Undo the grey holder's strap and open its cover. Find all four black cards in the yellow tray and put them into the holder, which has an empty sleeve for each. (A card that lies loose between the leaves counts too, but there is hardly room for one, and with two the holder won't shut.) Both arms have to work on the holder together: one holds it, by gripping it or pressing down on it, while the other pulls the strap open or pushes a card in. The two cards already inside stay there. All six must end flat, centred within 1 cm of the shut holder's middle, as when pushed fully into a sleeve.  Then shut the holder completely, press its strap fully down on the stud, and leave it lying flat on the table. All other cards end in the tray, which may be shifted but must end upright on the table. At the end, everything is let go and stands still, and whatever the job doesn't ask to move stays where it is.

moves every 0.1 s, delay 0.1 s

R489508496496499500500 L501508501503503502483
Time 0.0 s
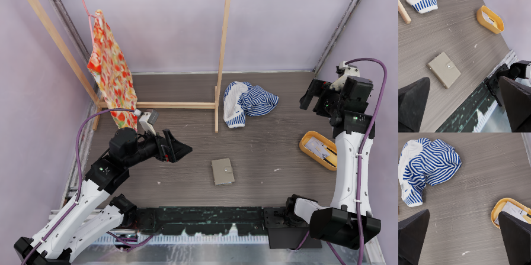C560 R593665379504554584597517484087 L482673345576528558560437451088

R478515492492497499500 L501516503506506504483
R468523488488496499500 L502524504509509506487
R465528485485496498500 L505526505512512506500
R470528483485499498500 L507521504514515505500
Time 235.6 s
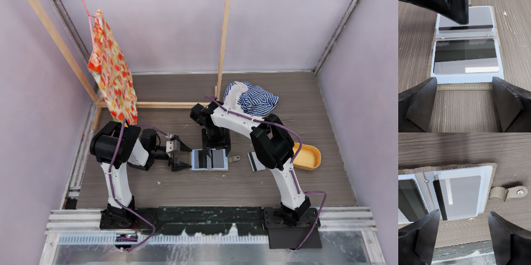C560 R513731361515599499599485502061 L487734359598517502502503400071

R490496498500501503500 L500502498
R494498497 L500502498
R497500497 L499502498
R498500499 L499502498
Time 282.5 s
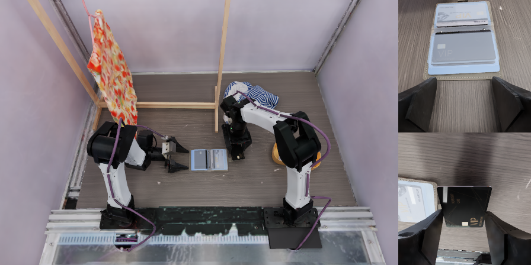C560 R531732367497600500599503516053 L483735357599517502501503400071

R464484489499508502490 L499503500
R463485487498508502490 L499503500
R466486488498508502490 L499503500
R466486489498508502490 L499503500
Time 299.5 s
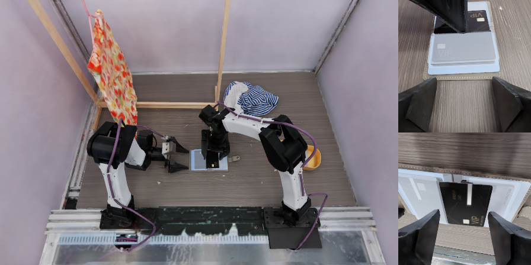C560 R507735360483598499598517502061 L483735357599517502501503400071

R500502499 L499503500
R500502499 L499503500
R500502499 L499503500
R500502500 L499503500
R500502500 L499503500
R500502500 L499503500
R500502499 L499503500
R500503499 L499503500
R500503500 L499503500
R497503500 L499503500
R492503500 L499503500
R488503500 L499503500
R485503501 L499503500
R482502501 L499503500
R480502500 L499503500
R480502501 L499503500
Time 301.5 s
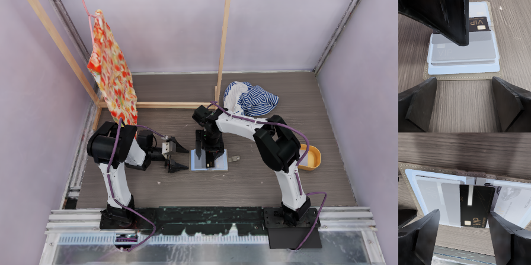C560 R501735360483598499598517504061 L483735357599517502501503400071

R486501500 L499503500
R487500501 L499503500
R485500501 L499503500
R483499500 L499503500
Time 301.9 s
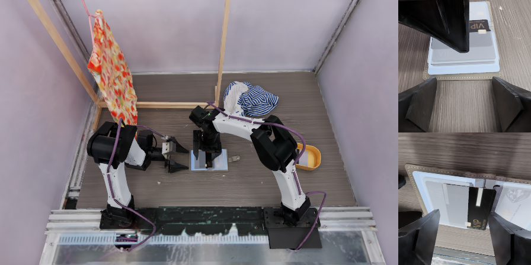C560 R499735360483599499599517503061 L483735357599517502501503400071

R483500500 L499503500
R487499500 L499503500
R490496502 L499503500
R492496502 L499503500
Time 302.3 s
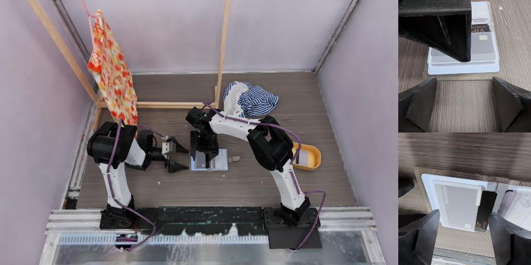C560 R496736359483599499599517504061 L483735357599517502501503400071

R493496502 L499503500
R493496502 L499503500
R493496501 L499503500
R494496501 L499503500
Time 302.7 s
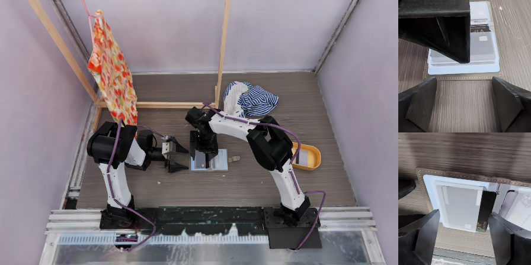C560 R495736360483599499599517503061 L483735357599517502501503400071

R497496500 L499503500
R498496500 L499503500
R499496500 L499503500
R499497500 L499503500
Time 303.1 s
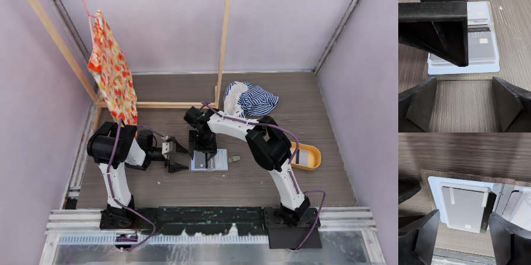C560 R494736360484599499599516501061 L483735357599517502501503400071

R500498499 L499503500
L499503500
L499503500
L499503500
L499503500
L499503500
L499503500
L499503500
R505498500 L499503500
R509497500 L499503500
R509497500 L499503500
R509497500 L499503500
R508491499 L499503500
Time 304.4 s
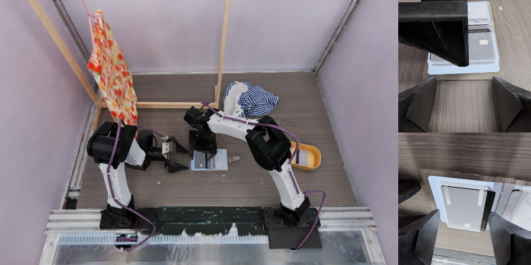C560 R494736360484599499599516501061 L483735357599517502501503400071

R508486499 L499503500
R508479500 L496503500
R508476500 L492503500
R508476500 L492503500
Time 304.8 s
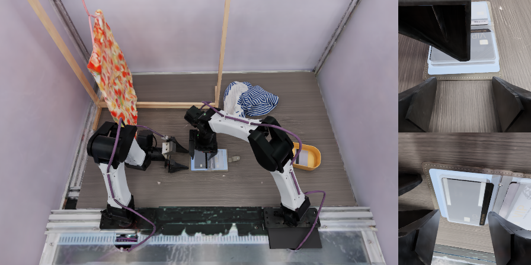C560 R495733359483599499599517501061 L483735357599517502501503400071

R507475502 L494503500
R505479504 L496503500
R505484504 L497503500
R511490504500499505460 L497498500
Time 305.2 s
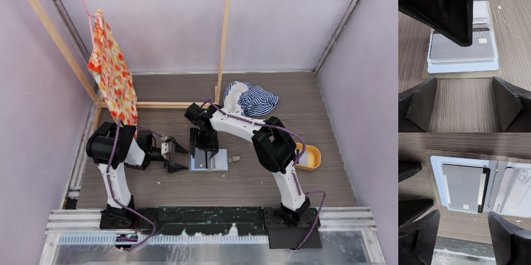C560 R496729359484599499599516501061 L483735357599516501501503400071

R517493504500499509460 L497494501
R527495504500499515460 L497490501
R531496506501499520487 L497485502
R530497507503498526491 L498481502
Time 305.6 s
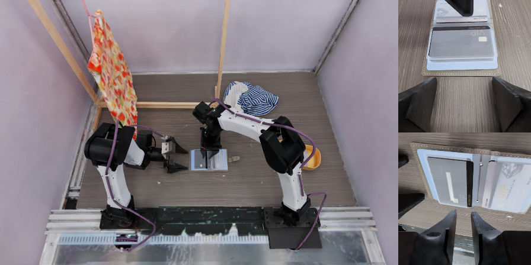C560 R502728358478598497598522499016 L482735357598519503503501400071

R528498509504497529500 L499477502
R525499509504495530500 L501477503499500499500
R522499509505495530500 L502477504497498500500
R516503508505494527500 L503477505494494502500
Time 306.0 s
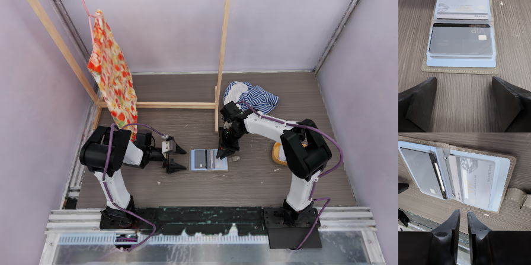C560 R515728358457590496590543495011 L481734357597524505506497400071

R512505505505494524500 L504477506490491503500
R504507505506494519500 L506477504487489504500
R500508505506494514500 L507479501484488505500
R497505504505495510500 L507480500482487506500
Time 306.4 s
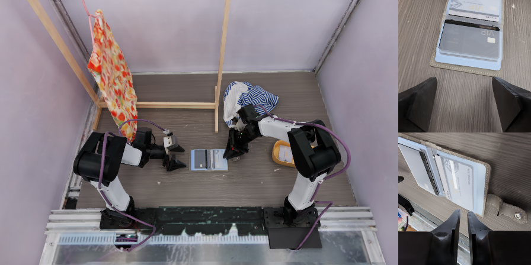C560 R521731359442581497581558495011 L480732359594532514518490402071

R496503504504496507500 L507481500481486506500
R498504502502497505500 L507480502482485506500
R500505500501498503500 L508478506482485506500
R501506499500498503500 L508476508483484506500
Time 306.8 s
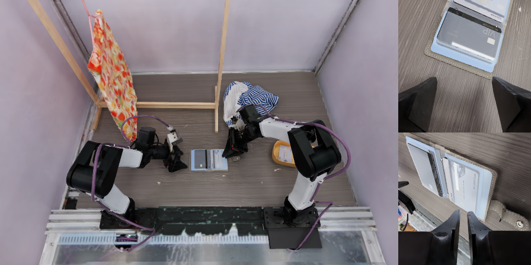C560 R520730360437578499578563500011 L480733357586546520534474410071

R501506499500498502500 L509475509484484506500
R501506499 L510476507484484506500
R501505500 L511477506484484506500
R500504499 L512479506484484506500
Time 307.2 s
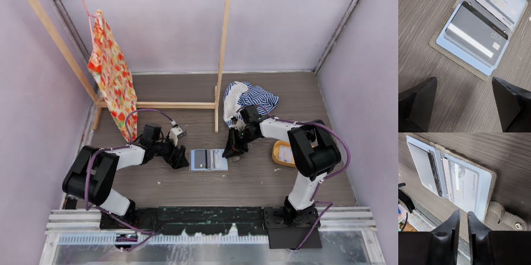C560 R520731360436577498577564501011 L480732358576560524552464422071

R501502499 L512479507484483505500
L513481507484483505500
L514483507484483505500
L515486506483483505500
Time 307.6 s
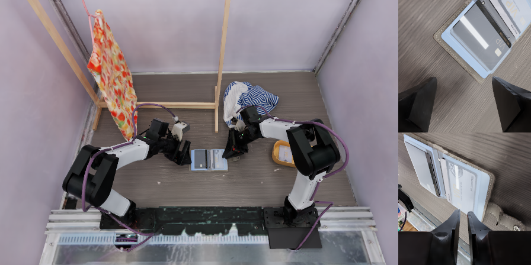C560 R520732360436577497577564501011 L481731359564573524568460439071

L515488504482483505500
L515488504482482505500
L516487504483482505500
L516486504483482505500
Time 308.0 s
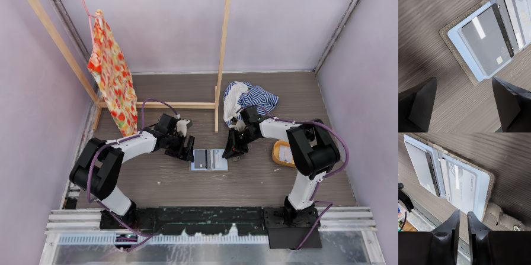C560 R520732360436577497577564501011 L481733359553582521580460456071

L516486504483482505500
L516487503482482505500
L516488503482482505500
L516490501484483505500
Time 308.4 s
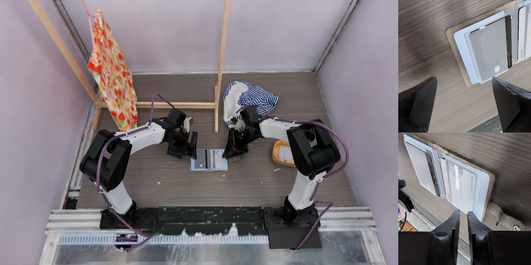C560 R520732360436577497577564501011 L483734360539591513591464479071

L515491500485485504500
L515491500489488501500
L515492501492490499500
L514490502496493497500
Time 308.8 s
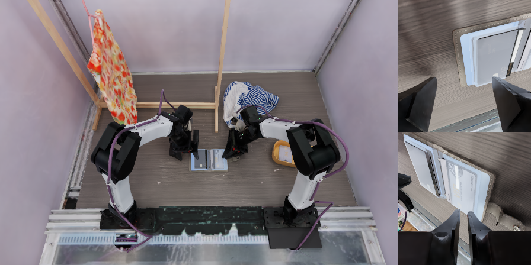C560 R520732360436577497577564501011 L483735360529596504596471495071

L515487503498496495500
L517485505500498494500
L518484506501498493500
L518485507501499492500
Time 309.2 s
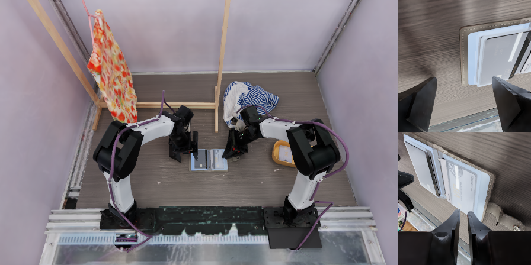C560 R520732360436577497577564501011 L482737359525597501597475501071

L517485506501499492500
L516486506501499493500
L512489503501500494500
L508493500500500496500
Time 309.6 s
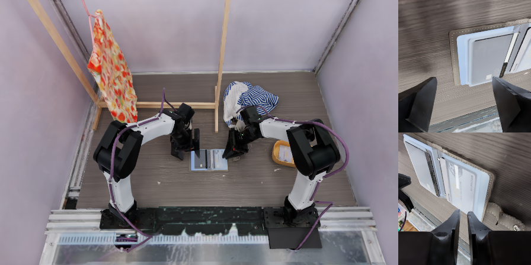C560 R520732360436577497577564501011 L485734361529596502596471502071

L504496499
L502497501
L500498501
L500498502
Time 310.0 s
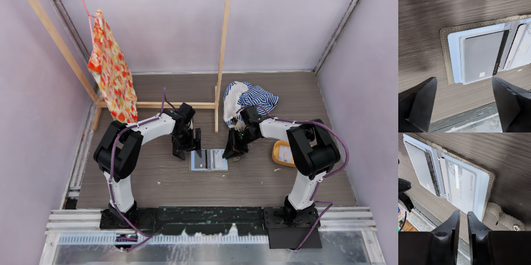C560 R520732360436577497577564501011 L487734360531595501595469502071

L500498502
L500498502
L500498502
L500498502
L500498502
L500498502
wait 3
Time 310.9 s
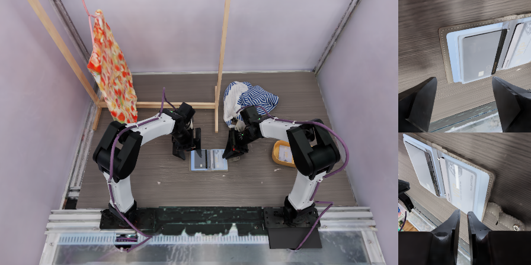C560 R520732360436577497577564501011 L487733360531595502595469502071

hold
R502501501 L502501501
R504502501 L504502501
R504507501 L506503501
R503511500 L507503501
R501516499 L505504502
R500520499 L503506502
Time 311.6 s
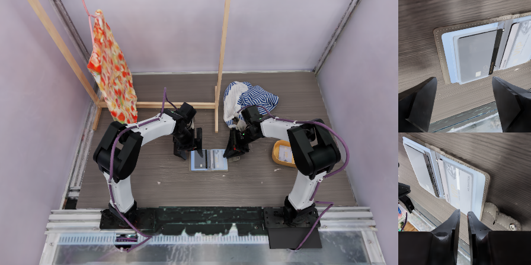C560 R521732361436577498577564500011 L488733360532595502595468501071

R500518499 L501507501
R500513500 L501509500
R500508500 L500512500
R499506501 L500515499
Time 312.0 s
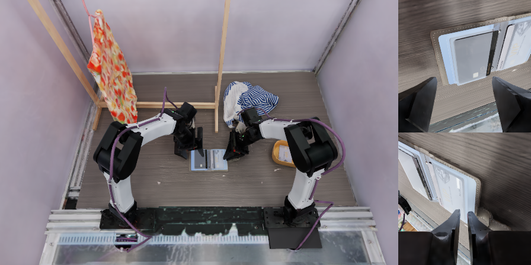C560 R521736360436577497577564499011 L489732361533594504594467501071

R500506500 L499518499
R500506500 L498519497497499502500
R500505499 L497522495497499503500
R500502499 L496525493496499503500
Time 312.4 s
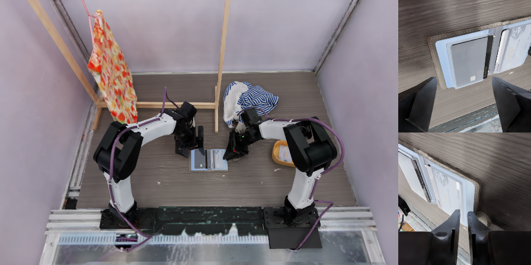C560 R521737360436577498577564500010 L490732363534594506594465500071

L495524492495499504500
L495523492495499504500
L495520492495500504500
L495518492495500504500
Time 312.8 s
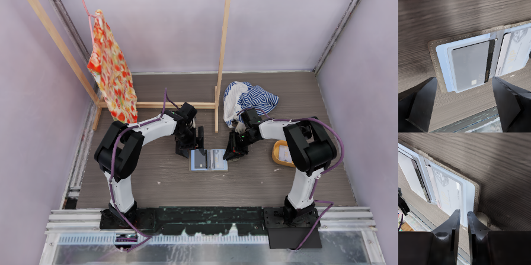C560 R521737360436576498576564501010 L490734363535594506594465500071

L495518492495500504500
L495518491495500504500
L495516492495500504500
L496510493497499502500
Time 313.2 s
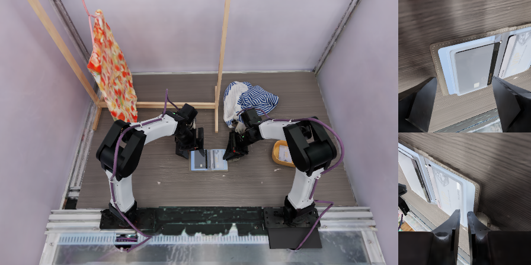C560 R521737360435576498576565501010 L490737362533594504594467501071

L498504497
L498502498
L498502498
L498502497
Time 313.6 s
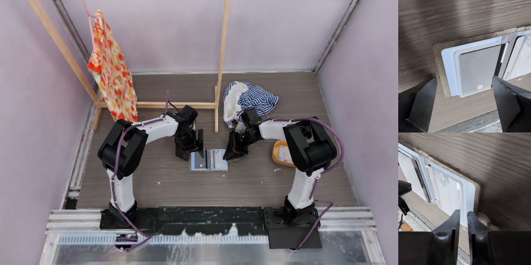C560 R521737360435576498576565501010 L489738362532595503595468501071

L498502498
L498502498
L498502498
L498502498
L498503498
L498502498
L498502498
R501502500 L499502498
R501503500 L501502498
R501503499 L502502498
R500503499 L504502498
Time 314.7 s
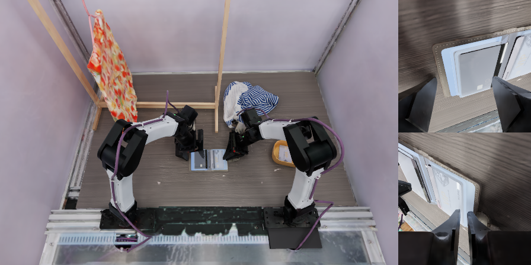C560 R521737360435576498576565501010 L489738362532595503595468502071

R500502500 L506502498
R500502500 L508502497
R501502500 L508501498
R501502500 L508500499
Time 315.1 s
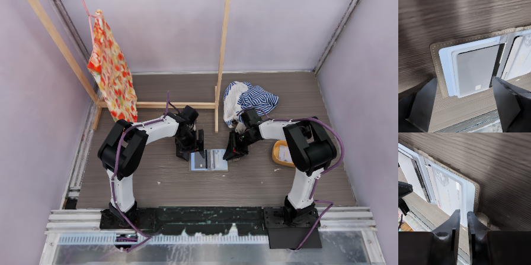C560 R521737360435576498576565501010 L490738361532595503595468502071

R501502500 L507498500
R500502499 L508495500
L509492500
L511488500
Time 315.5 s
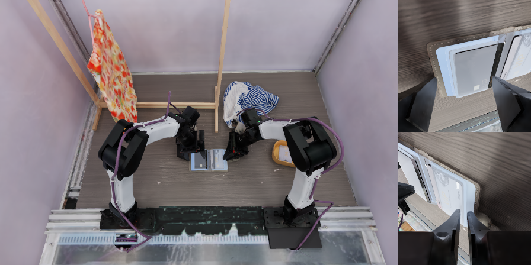C560 R521737360435576497576565501010 L491738361531595504595469502071

L513483500
L516479500
L520474500
L523472501499501497500
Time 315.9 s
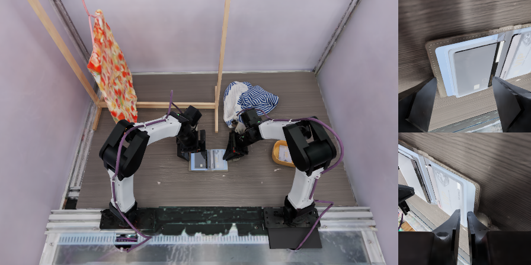C560 R521737360435576497576565501010 L491737361528596503596472502071

L528471501499501496500
L533471501499501494500
L538473502499500493500
L544473502500500491500
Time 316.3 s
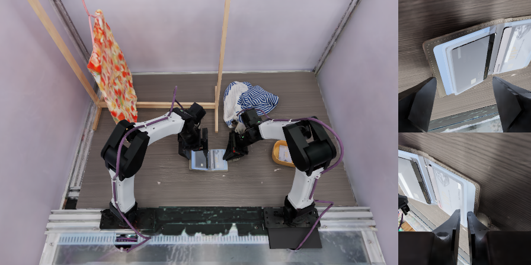C560 R521737360435576497576565501010 L492732360523597502597476502071

L549474503500500490500
L545476502500500492500
L538479503499499494500
L532482502499499496500
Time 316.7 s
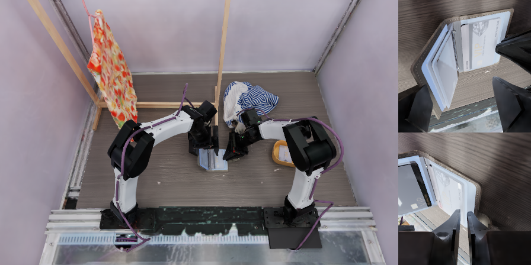C560 R521737360435576497576565501010 L504728361529596503596471500071

L523485500498499498500
L520486500
L517487500
L516488501
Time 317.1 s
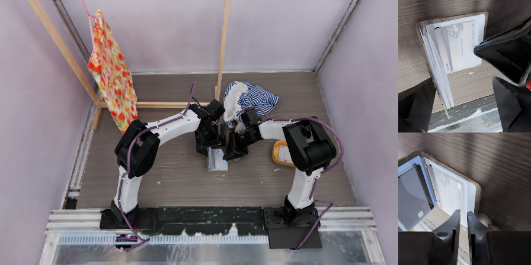C560 R521737360435576497576565501010 L511726361530595503595470501071

L515489500
L511489500
L510490500
L511490501
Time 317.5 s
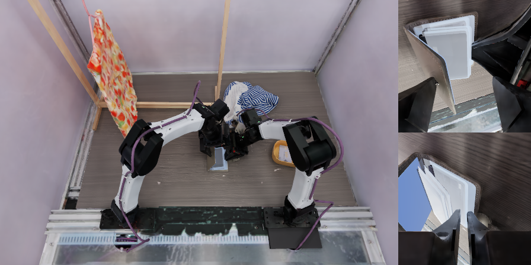C560 R521737360435576497576565501009 L514726361530595503595470501071

L510490501
L508490501
L506490501
L506490501
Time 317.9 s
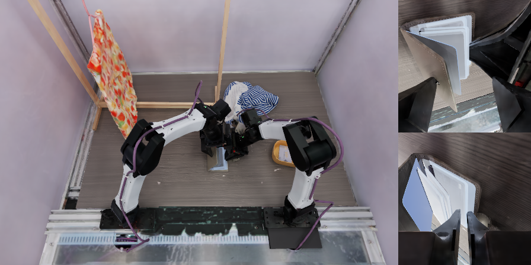C560 R521737360435576497576565501009 L515726361530595502595470502071

L506490501
L506490501
L505491502
L504493501
